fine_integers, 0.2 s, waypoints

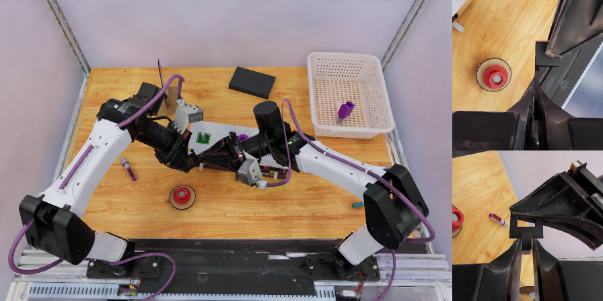R 222 69 248, -36 92 -17, 34 30 89, 11. L 209 122 230, 1 -67 -74, -74 -50 45, 4. Camera -171 17 974, 50 1 -87, 1 -100 0
22205,6937,24788,-687,-20703,-16050,1144,20948,12243,22983,22351,-9819,3864,359

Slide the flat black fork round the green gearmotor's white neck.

22205,6937,24788,-687,-20703,-16050,0,20948,12244,22982,22350,-9820,3864,0
